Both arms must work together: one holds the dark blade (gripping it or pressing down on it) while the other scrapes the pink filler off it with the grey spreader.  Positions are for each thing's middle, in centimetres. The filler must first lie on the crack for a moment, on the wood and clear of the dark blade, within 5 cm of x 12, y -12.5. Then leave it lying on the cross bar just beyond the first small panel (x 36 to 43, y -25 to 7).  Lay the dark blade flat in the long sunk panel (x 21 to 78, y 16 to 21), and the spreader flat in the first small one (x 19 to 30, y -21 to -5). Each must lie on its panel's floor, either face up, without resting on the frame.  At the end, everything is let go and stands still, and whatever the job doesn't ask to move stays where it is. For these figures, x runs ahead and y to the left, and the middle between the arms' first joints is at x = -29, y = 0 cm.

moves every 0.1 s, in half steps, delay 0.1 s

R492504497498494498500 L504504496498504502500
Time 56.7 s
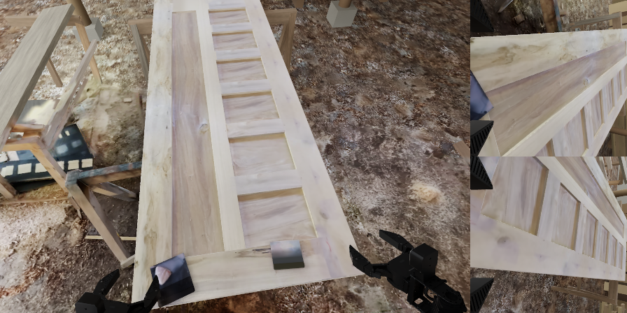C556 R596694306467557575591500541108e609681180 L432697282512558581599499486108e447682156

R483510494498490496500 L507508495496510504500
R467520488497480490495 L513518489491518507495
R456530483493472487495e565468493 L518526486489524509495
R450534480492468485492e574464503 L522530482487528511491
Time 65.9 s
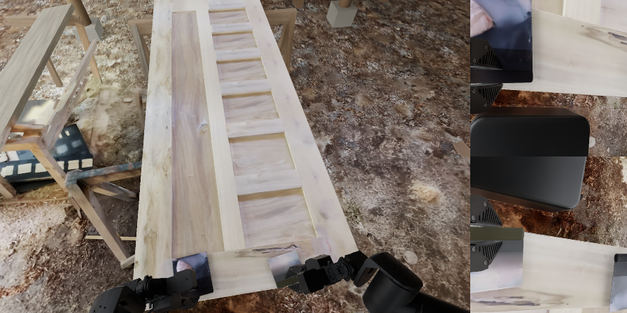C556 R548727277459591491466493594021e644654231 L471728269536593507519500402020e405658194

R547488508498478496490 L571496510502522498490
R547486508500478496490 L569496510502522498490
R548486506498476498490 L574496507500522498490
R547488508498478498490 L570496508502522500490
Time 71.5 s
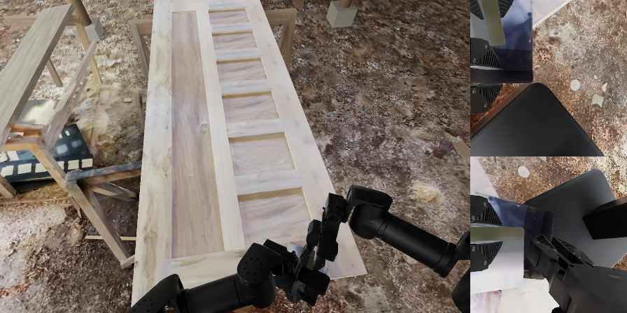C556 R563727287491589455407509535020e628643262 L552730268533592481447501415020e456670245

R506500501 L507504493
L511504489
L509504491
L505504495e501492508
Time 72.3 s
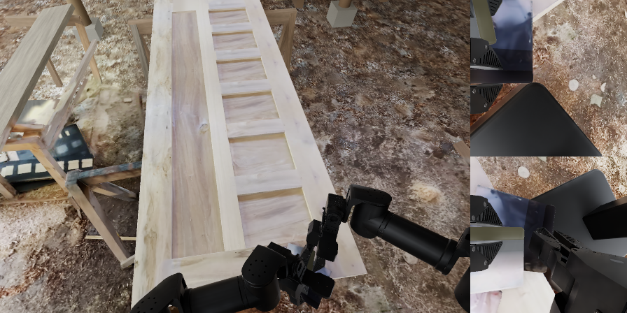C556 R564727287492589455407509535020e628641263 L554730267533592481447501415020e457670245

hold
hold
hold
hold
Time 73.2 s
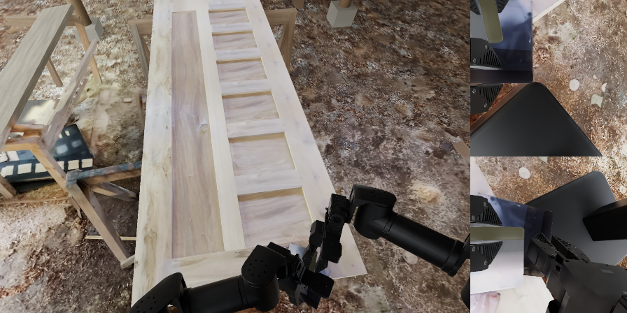C556 R566723287492590457407508535020e630639262 L554730267533592481447501415020e455669245

R468494553505520505490e486490515 L465482492500498500490
R459502560505522507490e475498521 L448486498500492500490
R461508562505522505490 L440488499502490498490
R466508548504518504490 L448494498500492498490
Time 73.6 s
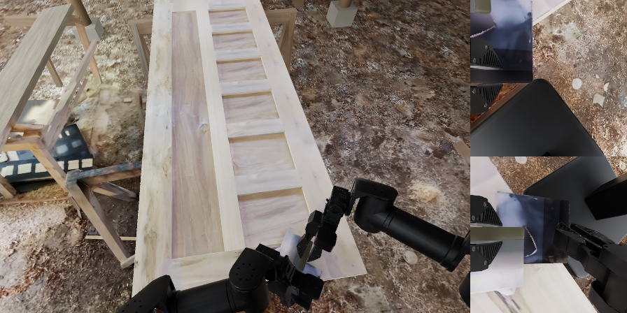C556 R559723298482591462413503549020e628639264 L543728266533593482451501413020e447669243

R464508548504518504490 L449494504500492498490
R460510554504520504490 L442494511500490500490
R464508546504518504490 L446496514500490500490
R467506544503516506490 L451496522500488498490
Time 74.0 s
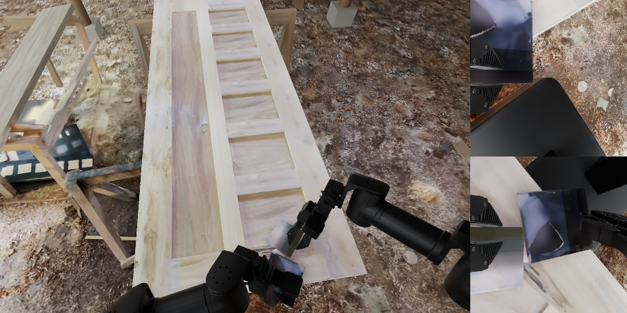C556 R551725308474591468420499560020e622640267 L531728268534593484458500409020e437668238

R464508548503518506490 L448496532500486498490
R462510550504520504490 L443496538502486498490
R467512542502516504490 L445498540502486498490
R471512539502512504490 L445498540500486500490
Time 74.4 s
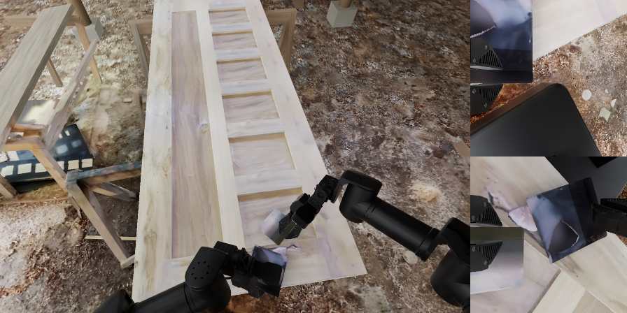C556 R544727317467591473428495569020e617642269 L519728275536593488467501406020e429666234

R473514541502510502490 L443498542500484500490
R483508524502506502490 L467498526500490498490
R490510517e475516503 L467498526500492498490
R493518521 L456498533500488500490
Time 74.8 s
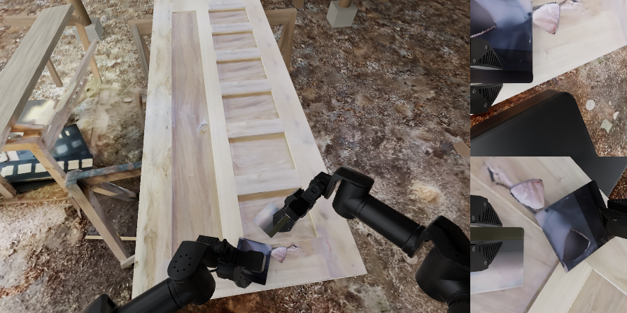C556 R541729323465591476431493572020e610644271 L511728281537592490474500403020e424664232

R487522523 L438500547502484500490
R492514513 L467498526502492498490
R497510508 L465498526500490500490
R497512506 L456498533500488500490
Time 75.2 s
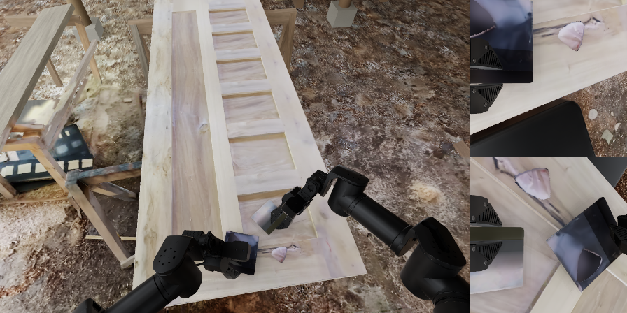C556 R539732326465590476431492572020e605646272 L502728287537593494483500401020e421662230

R498514504 L438498545500484500490
R498510502 L465498526500490500490
R500506500 L465498528502490500490
L453498537502488498490
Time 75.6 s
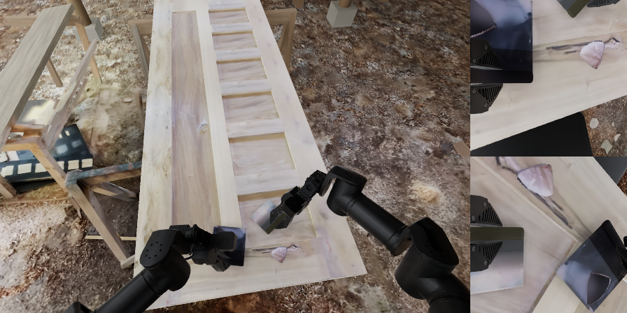C556 R539733327465590476432492573020e603647273 L492728294537593497492500400020e419661228

R500504500 L438498545502484500490
L465498526500490500490
L467498526500492498490
L453498537500488498490
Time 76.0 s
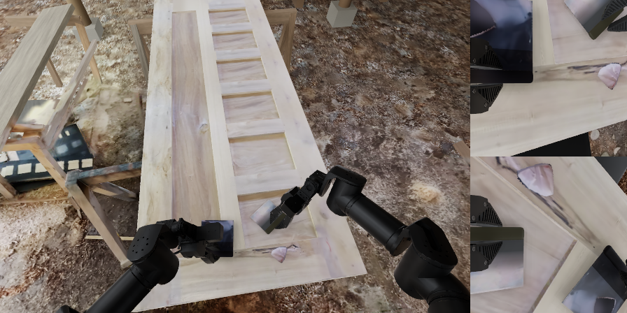C556 R539734327465590476432493573020e602647273 L483728300538592500500500400020e417659228

L442500546502484500490
L453504541502488500490
L462506534500492500490
L470506529500494500490
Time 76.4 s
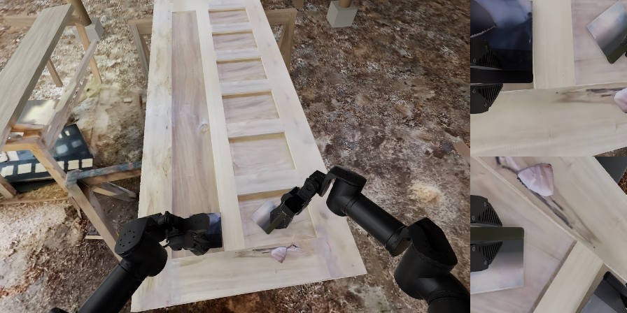C556 R539734327465590476432493573020e602647273 L472730308537593504509500400020e417659228

L477504524502494500490
L484506516e508508501
L488506513
L493508509500498498490
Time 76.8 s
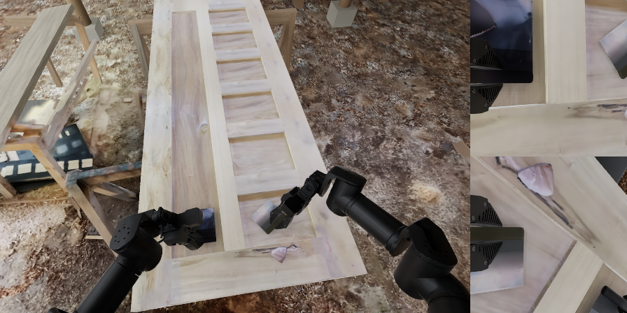C556 R539734327465590476432493573020e602647273 L468731311537593505512501401020e418659229

L493506509
L495506507
L495504507
L497506506
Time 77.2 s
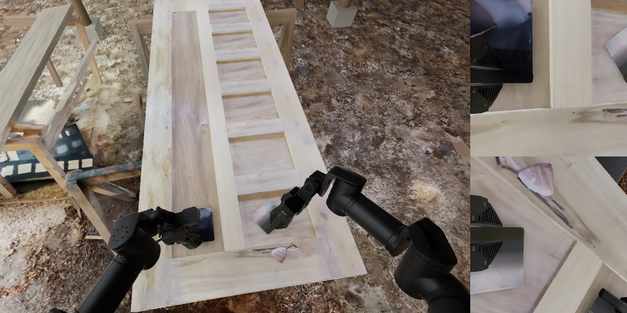C556 R539734327465590476432493573020e602647273 L466733313537593506513501401020e419660230

L501508506
L502504502
L502502500
hold
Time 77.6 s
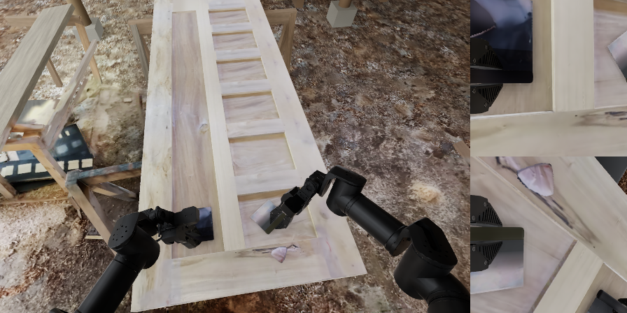C556 R539734327465590476432493573020e602647273 L466734313537593506513501401020e419660230

hold
R500500500500502500514 L502500500500500500514
R500500500500502500514 L502500500500500500512
R500500500500500500512 L502500500500500500510
R500500500500500500505
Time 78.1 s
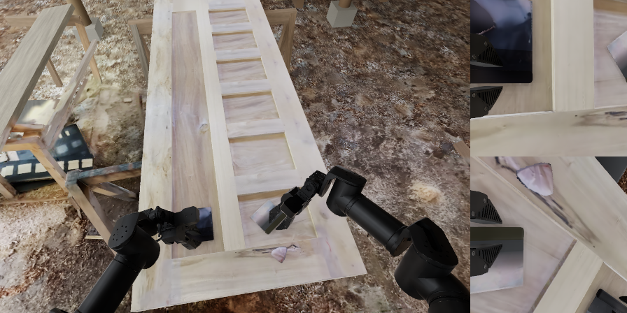C556 R539734327464590476432492573032e603647273 L466734313537593506513501401030e419660230

hold
hold
hold
hold
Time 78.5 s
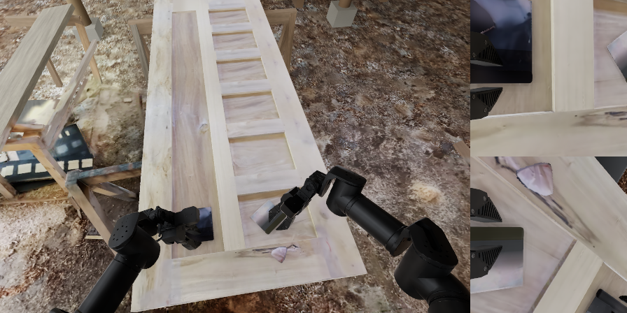C556 R539734327464590476432493573033e603647273 L466734313537593506513501401030e419660230

R500498500500500500506 L502498500500500500506
R500494500500500500506 L500494500500500500506
R500476500500500500505 L500476500
R500460500 L498458500
R497460488507494495505 L481448490
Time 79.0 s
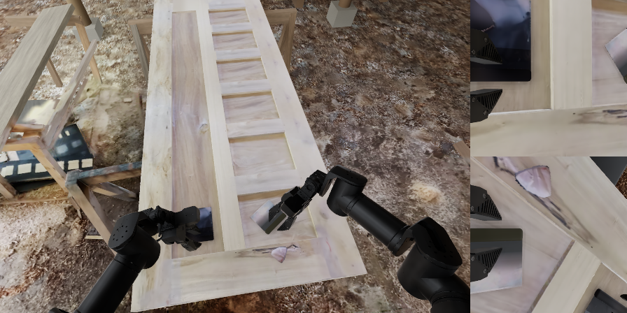C556 R539730326465590476432493573038e606646272 L466730313537593505513501401035e417658229

R497470471511490489505 L462448478
R495486455514484485511 L449458468
R496498447514482484509 L450466464
R494502451512484487506 L455474469
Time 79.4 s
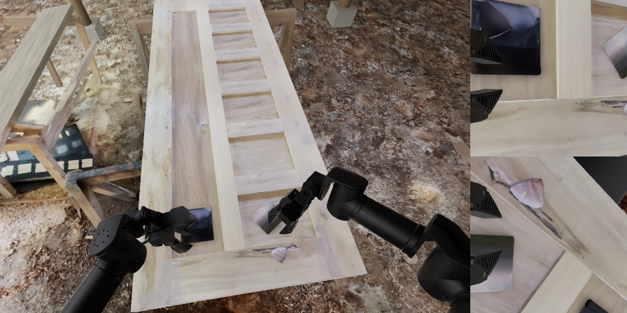C556 R538727319476595482425494566048e614642271 L457721307537593506513501401036e411654223

R495502453514484485509 L455472469
R498502451516484484508 L452468464
R494502451514484485506e511506491 L455472469
R497502457512486487509e507510493 L461476471
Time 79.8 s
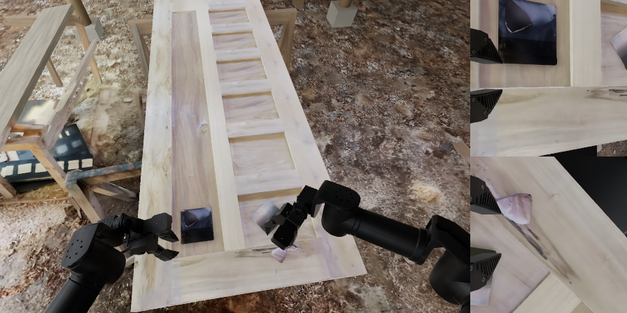C556 R538727311488599490418496557056e618641269 L448716301537593506513501401036e404649216

R495504459509488489508 L465478472
R496502465507490491506 L466480478
R498504470505492493500 L476484483
R498502480505494493500 L482488486
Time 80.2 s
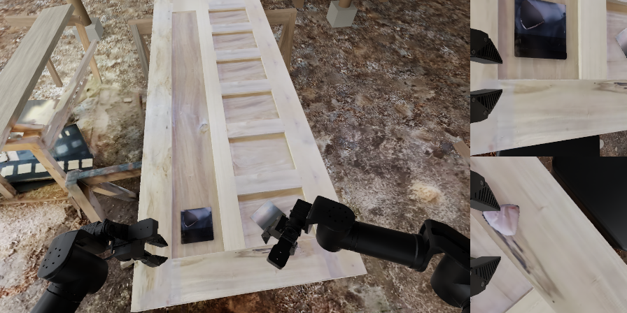C556 R537728304495600496414498552063e618642269 L442712296537593506513501401036e401644210

R500502484505494495500 L485490486
R497502488504494496500 L487492488
R499502490 L489492493e497500490
R501500492502498496500 L489492493
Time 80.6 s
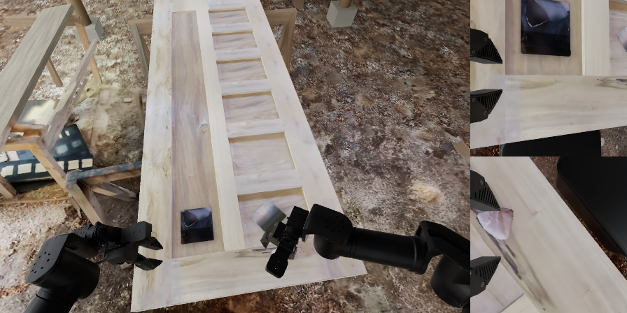C556 R537728301498600498413499549063e618643269 L439710294537593506513501401036e399642208

R501500492 L491494493
R497502490502496496500 L491494493
R499502492 L493494495
R499500494 L496496498
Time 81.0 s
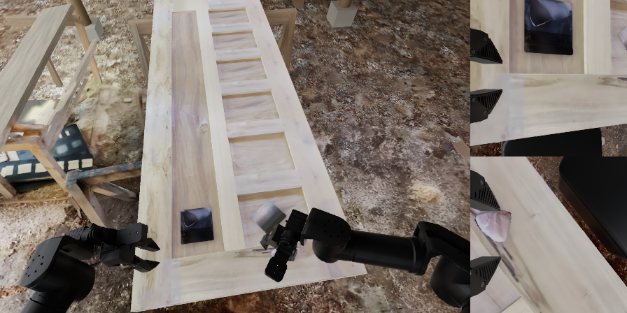C556 R537728300500600500412500548063e618643269 L437709293537593506513501401036e399642207

hold
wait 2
R508510497
R515516496
R513514493
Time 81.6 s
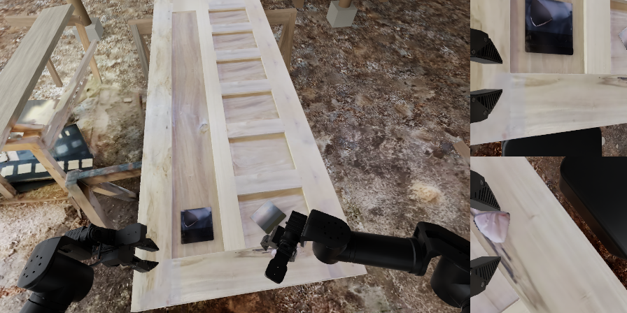C556 R538729300500600500412500548063e618643268 L437709292537593506513501401036e399642206

R509514493
R505516495
R507518495
R506516497
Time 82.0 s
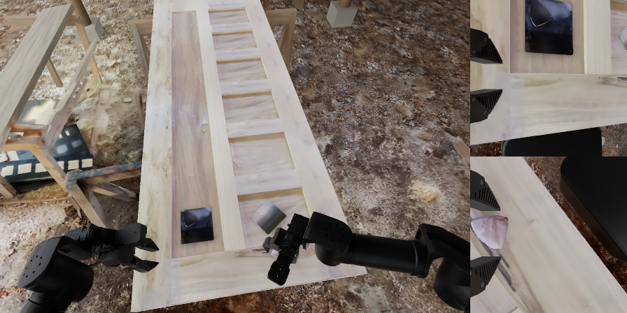C556 R539732299500600500412500547063e619643268 L437709292537593506513501401036e399642206

R506512497
R502512498
R502514498
R500512498
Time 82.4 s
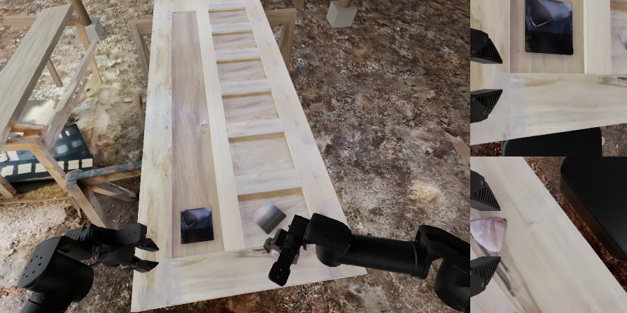C556 R540734299500600500412500548063e619644267 L437709292537593506513501401036e399642206

R500506498
hold
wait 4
R498502498500500500493
R498504498500500500493
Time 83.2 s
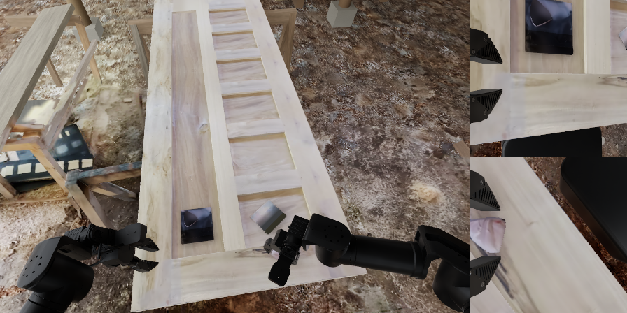C556 R540734299501600500412500547062e619644267 L437709292537593506513501401036e399642206

R500504500500500500495
hold
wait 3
R502502500500500500490
R502500498500500500490
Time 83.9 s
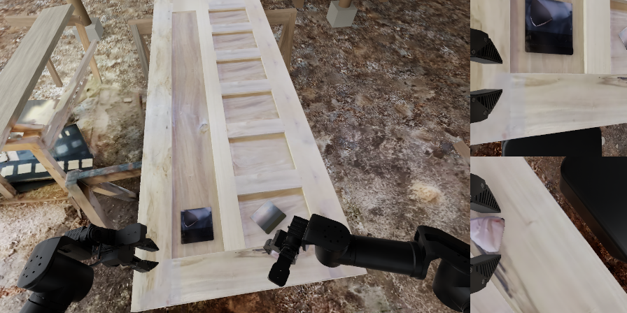C556 R540734299500600500412500547056e619644267 L437709292537593506513501401036e399642206

R502500498500500500483
R502500498500500500486
R502502498500500500490
R502496498500500500494
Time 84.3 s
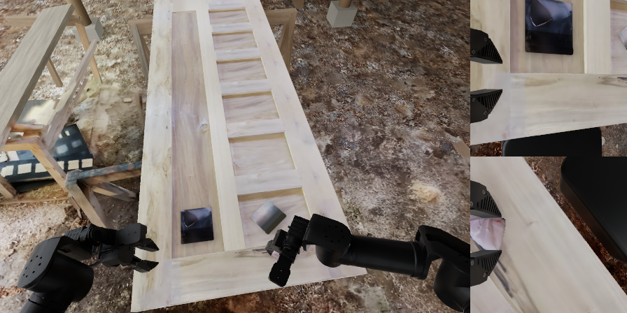C556 R540734299500600500412500547045e620644267 L437709292537593506513501401036e399642206

R502496498500500500494
R502500500500502500494
R500500500500500500504
R500500500
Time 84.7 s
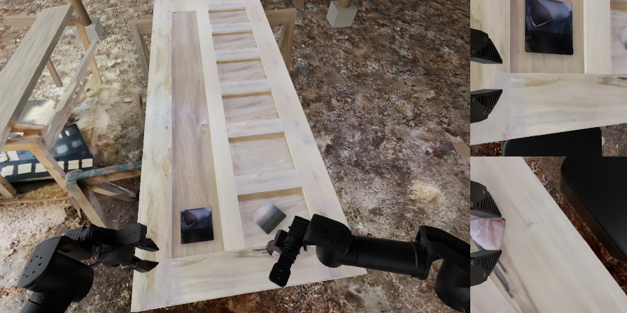C556 R540734299500600500412500547045e620644267 L437709292537593506513501401036e399642206

hold
hold
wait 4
R500492502
R500486502
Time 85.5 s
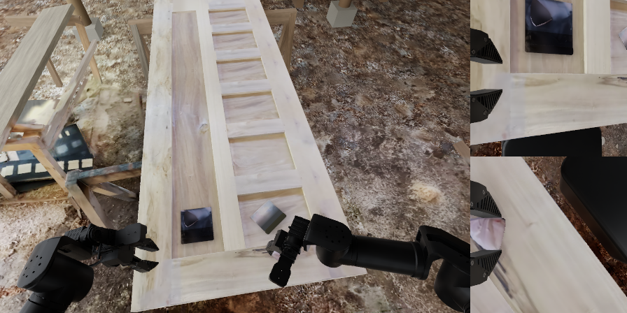C556 R540734299500600500412500547045e620644267 L437709292537593506513501401036e399642206

R499480526504508502500
R496474550506516503500
R496480570508520503500
R491488575509520505500
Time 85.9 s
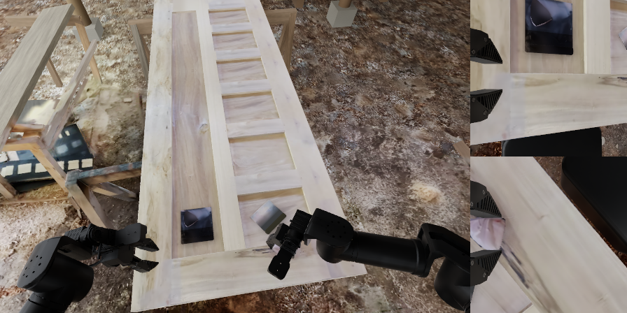C556 R540730307499600503416498554045e619643268 L437709292537593506513501401036e399642206

R493494576509522505500
R496496548506514503500
R494494548505514505500
R493494564507518505500
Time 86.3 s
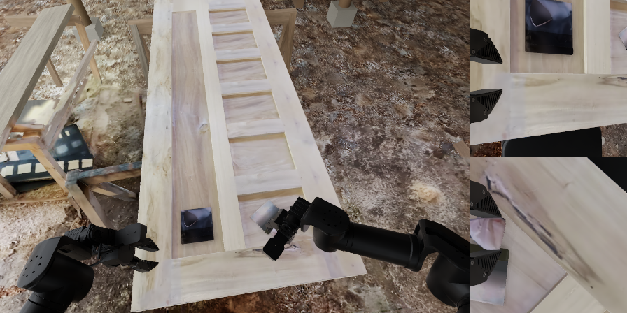C556 R539730319497600509423492564045e615643270 L437709292537593506513501401036e399642206

R495494576509520505500
R494496550506514503500e482514502
R496496550506516503500e480514502
R493498562507518505500
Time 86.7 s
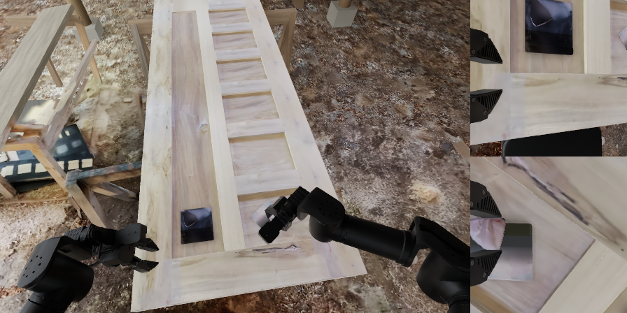C556 R538729331496599514432487572045e611645271 L437709292537593506513501401036e399642206

R495496574507520505500
R496496550506514503500
R494494550505514505500
R495494564507518505500
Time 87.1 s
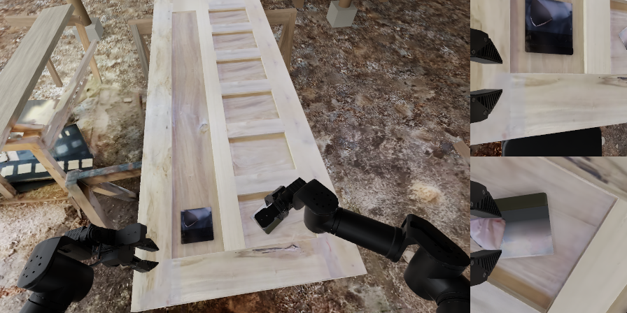C556 R538729343495598519441482579045e605646273 L437709292537593506513501401036e399642206

R495492576509522505500
R494494550506514503500
R494496548504514502500
R495496558505516505500
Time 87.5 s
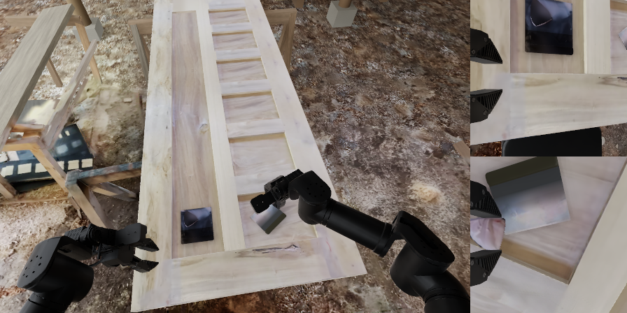C556 R538729355496597524452477585045e598646274 L437709292537593506513501401036e399642206

R495496558507516505500
R497496544506512503500
R494500534502508502500
R495502530
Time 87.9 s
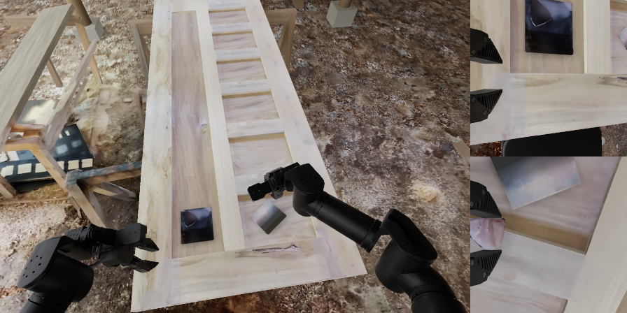C556 R537729364496596528460473587045e590645276 L437709292537593506513501401036e399642206

R497504524502504500500
R498502520
R496502516
R498500514
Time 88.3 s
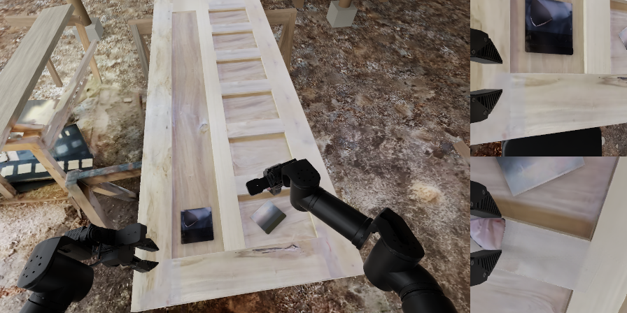C556 R537730369497596529461472588045e584644276 L437709292537593506513501401036e399642206

R499502512
R497504512
R499506512
R499504506
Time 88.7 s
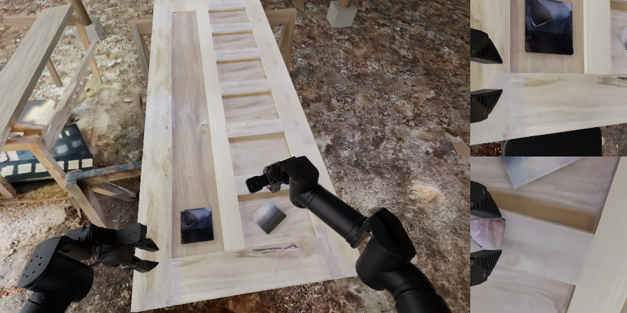C556 R536731371497596529461472588045e579644276 L437709292537593506513501401036e399642206

hold
hold
hold
hold
R498500500500502502524
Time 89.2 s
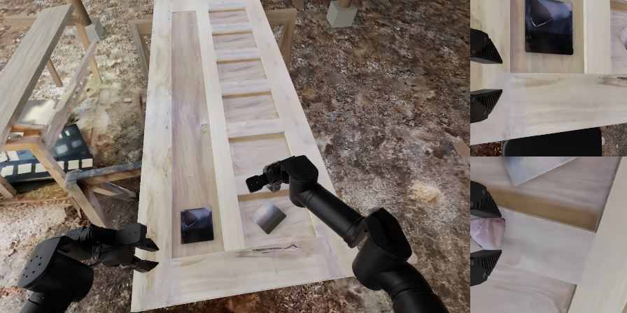C556 R537731371497596529461472588045e578643276 L437709292537593506513501401036e399642206

R498500500500502502524
R498500500500500500519
R500500500500500500507
hold
